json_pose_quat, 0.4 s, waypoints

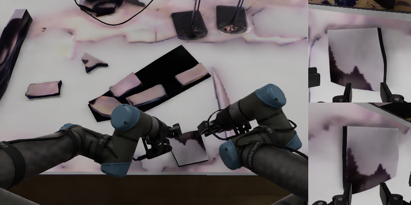R 331 -176 71, -3 50 -86, -22 84 50, 44. L 308 -61 71, 11 -49 -87, -19 85 -50, 44. Camera 1 -1 862, 51 1 -86, 1 -100 -1
{"right": {"position": [0.331, -0.176, 0.071], "rotation": [0.013, -0.111, 0.959, 0.262], "gripper": 0.044}, "left": {"position": [0.308, -0.061, 0.071], "rotation": [0.027, -0.104, 0.960, -0.257], "gripper": 0.044}}

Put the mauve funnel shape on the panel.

{"right": {"position": [0.312, -0.184, 0.061], "rotation": [0.012, -0.112, 0.958, 0.262]}, "left": {"position": [0.287, -0.063, 0.061]}}
